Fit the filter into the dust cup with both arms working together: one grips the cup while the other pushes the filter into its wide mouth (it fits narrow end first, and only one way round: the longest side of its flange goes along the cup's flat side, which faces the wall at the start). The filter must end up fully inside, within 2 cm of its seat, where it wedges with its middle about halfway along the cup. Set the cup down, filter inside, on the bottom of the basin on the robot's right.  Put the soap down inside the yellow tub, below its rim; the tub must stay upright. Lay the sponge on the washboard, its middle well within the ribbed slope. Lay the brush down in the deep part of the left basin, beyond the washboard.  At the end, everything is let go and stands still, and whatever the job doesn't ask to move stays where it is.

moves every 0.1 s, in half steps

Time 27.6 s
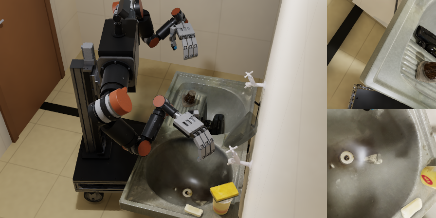C542 R549872600503600496488505599099e475885606 L535878811501600499570499428099e487885853 E500543

R510486380504522496505
R516484377502520496505
R522484381502518496500
R528484383502516496500
R532484387500516498500
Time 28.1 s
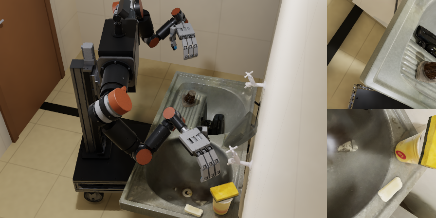C542 R555869567506600497505502600104e477882591 L535878811501600499570499428099e487885853 E500543

R536482389500514498500
R540480393500512496500
R537480409500512498500
R533482423500510498500
R524486447
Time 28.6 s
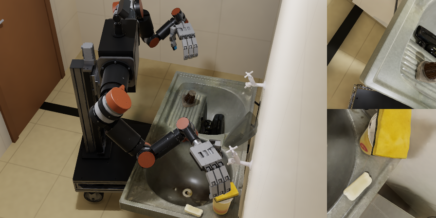C542 R565864543508600497515502599104e482875581 L535878811501600499570499428099e487885853 E500543

R513492470
R506496486
R500496496
R500498498
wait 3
R504506500
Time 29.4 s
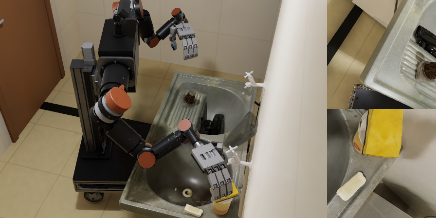C542 R566864540508600497515502599104e483874580 L535878811501600499570499428099e487885853 E500543

R510512500500498500500
R516528497500492500500
R522540497500490500500
R524550495500490502500
R528558495498488502500
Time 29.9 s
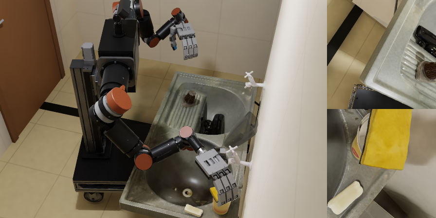C542 R572874540509600497507502600104e479876579 L535878811501600499570499428099e487885853 E500543

R518552497498494502495
R512544500500496502495
R508532500
R502522498
R500514500
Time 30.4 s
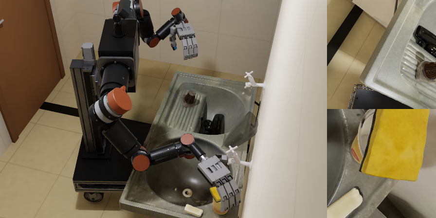C542 R575883539508600498504502600101e476878578 L535878811501600499570499428099e487885853 E500543

R500506500
hold
hold
hold
hold
R500500500500500500460
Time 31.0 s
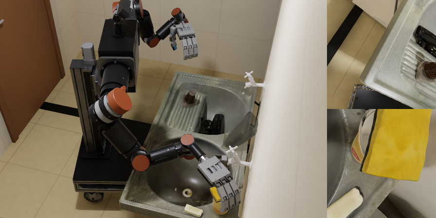C542 R575884539508600497504502600078e475878578 L535878811501600499570499428099e487885853 E500543

R500500500500500500460
R500500500500500500496
R500500500500500500492
hold
hold
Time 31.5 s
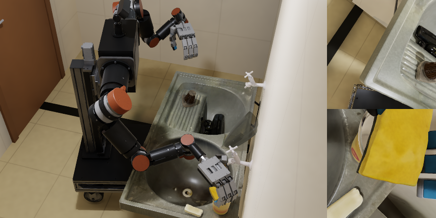C542 R575884539508600497504502600052e475878578 L535878811501600499570499428099e487885853 E500543

hold
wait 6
R500494500
R500490500
R492480502
R486470504500502498500
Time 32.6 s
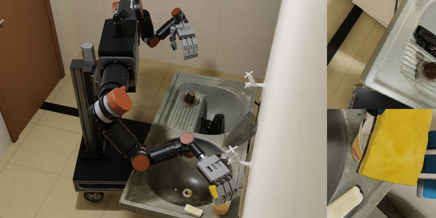C542 R574882539508600497504503600052e476878578 L535878811501600499570499428099e487885853 E500543

R468468515498504496500
R451468528496504496500
R434476546496506494500
R422482561494506492500
R428490574492502492500
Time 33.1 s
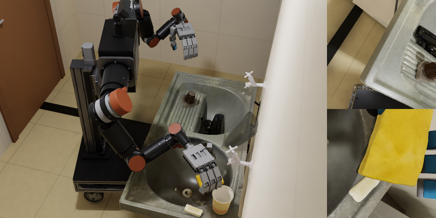C542 R557873551514599491510507599052e469883583 L535878811501600499570499428099e487885853 E500543

R437494588494500494500
R455498600496494498500
R476502609496488500500
R498510612498480502500
R512514618500476506500
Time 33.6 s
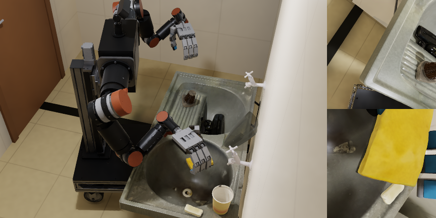C542 R549874580515598489499511599052e465888594 L535878811501600499570499428099e487885853 E500543

R522518615502474510500
R530522617502470510500
R530526613504468512500
R528530613506466514500
R524530611506466514500
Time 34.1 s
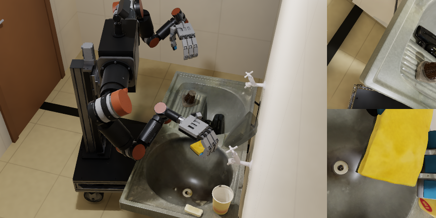C542 R557882611505600496468505595052e468889606 L535878811501600499570499428099e487885853 E500543

R520532611506466514500
R514534614506466514500
R508536614506466514500
R502536612508466514500
R494536610509468516500e516492513
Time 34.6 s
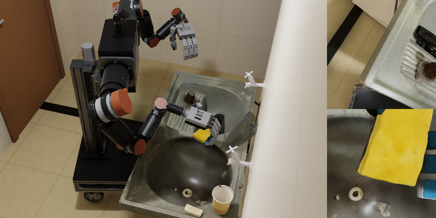C542 R559892643491600503439492579052e469888613 L535878811501600499570499428099e487885853 E500543

R488538610509468516500e518490509
R486536609506468514500
R478536609508468514500
R474536607508470512500
R468538605508470512500e516492505
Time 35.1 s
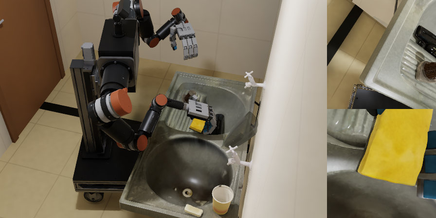C542 R555901670478597506422479559052e471887618 L535878811501600499570499428099e487885853 E500543

R464536603508472514500e522488501
R461536599506472512500
R458536602508472512500
R459532587508476510500
R465526573506480508500e518488505
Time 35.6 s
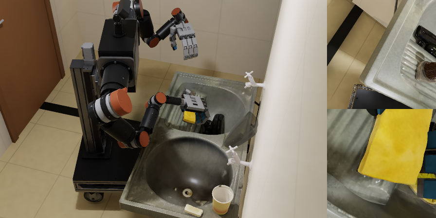C542 R543912700464593507412464532052e473885621 L535878811501600499570499428099e487885853 E500543

R476518549504486506500e526486497
R487510528502492502500
R492504514
hold
hold
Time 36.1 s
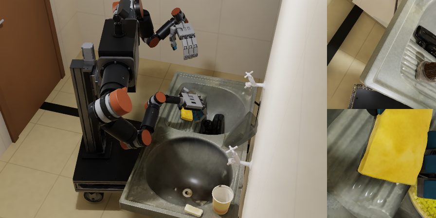C542 R540914705462592507411462527052e476884622 L535878811501600499570499428099e487885853 E500543

hold
R498508498
R494518498
R490530498500502502500
R486538498e501500484
R490528498500500502505e509496484
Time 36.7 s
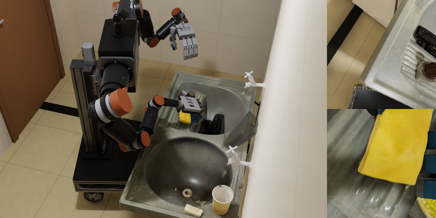C542 R537921706461592508412461527052e474885619 L535878811501600499570499428099e487885853 E500543

R498518496498500500505
R498508498500500500528
R498502498500500500527
R500500500500500500511
hold
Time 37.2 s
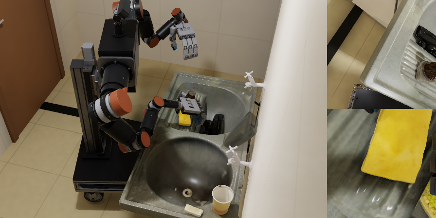C542 R537922705461592507412461527078e474885618 L535878811501600499570499428099e487885853 E500543

hold
hold
R500500500500500500516
R500500500500500500516
R500500500500500500508
hold
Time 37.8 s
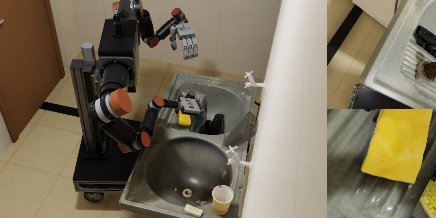C542 R537922705461592507412461527093e474885618 L535878811501600499570499428099e487885853 E500543

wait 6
R502490500
R506480500
R512466486498504498500
R513454474498508494500
R516446451498514488500e515494475
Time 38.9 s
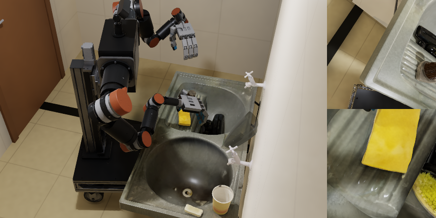C542 R539914700465593508412464532094e476884618 L535878811501600499570499428099e487885853 E500543

R520446429496520486500e513496468
R519452409493526482500
R516456397493532480500
R512460394495536482500
R510462394497538482500
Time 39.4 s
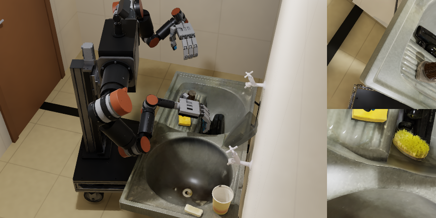C542 R544901674484598510421481559094e474886610 L535878811501600499570499428099e487885853 E500543

R508464390497540484500
R508466390498540486500
R506468390500542488500
R504470390500544492500e484506501
R502472388500546494500e488506506
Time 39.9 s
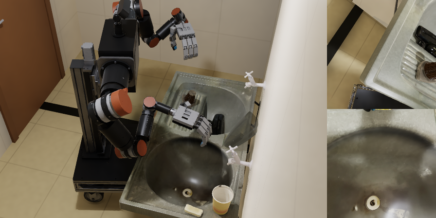C542 R546892643500599511450490586094e470887607 L535878811501600499570499428099e487885853 E500543

R500476390502546496500
R498474388502548498500
R498474388504548500500
R498476388502546504500
R496478386502546506500
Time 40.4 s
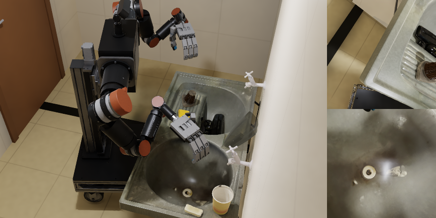C542 R545886611505599512494489599094e475885606 L535878811501600499570499428099e487885853 E500543

R496476386502544506500e528488497
R494476382500544510500e530486495
R492480386500542512500
R494476386498542512500
R494476384496540512500
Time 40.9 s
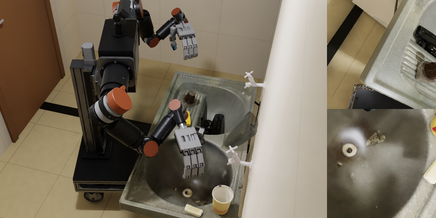C542 R543880579498599510535491593095e486879601 L535878811501600499570499428099e487885853 E500543

R492476380496540514500e535470473
R492476382496538514500e533470477
R492478386496536514500
R493478402494530514500
R493482418494524512500
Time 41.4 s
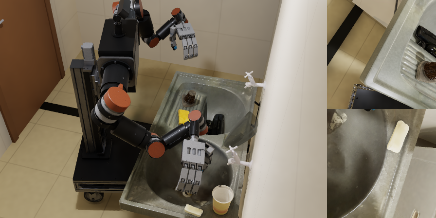C542 R541874550487599508564503577095e494870593 L535878811501600499570499428099e487885853 E500543

R496488444496516508500
R497492466498510504500
R499496484
R500498496e504500510
Re502502510
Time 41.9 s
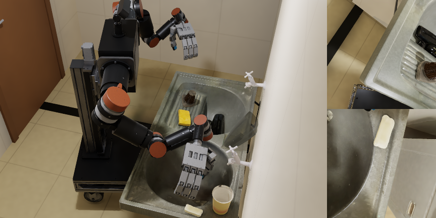C542 R541873543485599507568506573095e496867591 L535878811501600499570499428099e487885853 E500543

hold
hold
hold
hold
hold
R500510500
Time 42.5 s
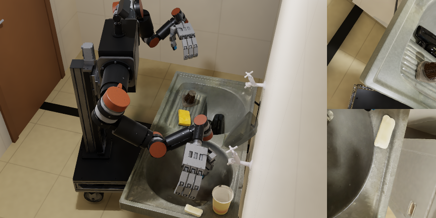C542 R541873543485599507569505573095e496868591 L535878811501600499570499428099e487885853 E500543

R500520500
R498540502500500502500
R498558502
R498574500502500504500
R500584500
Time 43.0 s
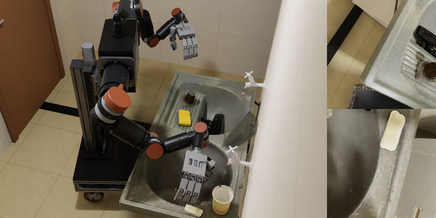C542 R541886543484598507569506573095e492873593 L535878811501600499570499428099e487885853 E500543

R502580502
R502576502500500504500
R502560502
R502544502
R502530502
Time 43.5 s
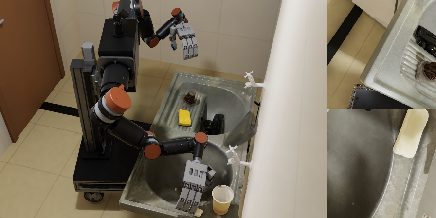C542 R542904543482598508569507573095e489877597 L535878811501600499570499428099e487885853 E500543

R500518502
R500508500
hold
hold
hold
R502506500500498500500
